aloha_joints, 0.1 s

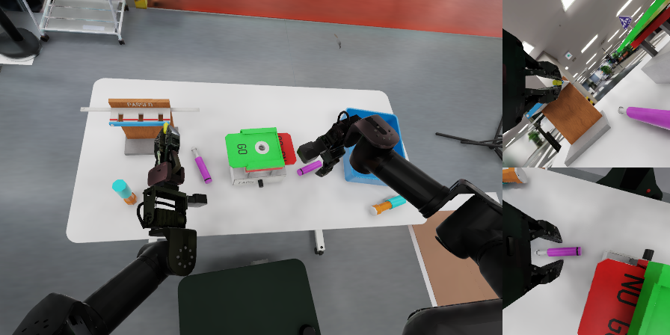R joints -44 -30 56 -70 38 12 78, 496 -226 24, -1 0 -100, 95 31 -1, 47. L joints -25 45 -70 -87 -84 54 -5, 582 251 188, 100 -5 0, 4 71 -71, 14. Camera 176 188 850, 37 -21 -91, -16 -97 16
[-0.439, 0.783, -1.221, -1.520, -1.458, 0.934, -0.082, 0.15, -0.774, -0.530, 0.971, -1.214, 0.655, 0.210, 1.356, 0.50]

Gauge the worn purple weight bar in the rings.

[-0.439, 0.782, -1.221, -1.520, -1.458, 0.936, -0.082, 0.00, -0.772, -0.519, 0.977, -1.185, 0.656, 0.198, 1.335, 0.51]
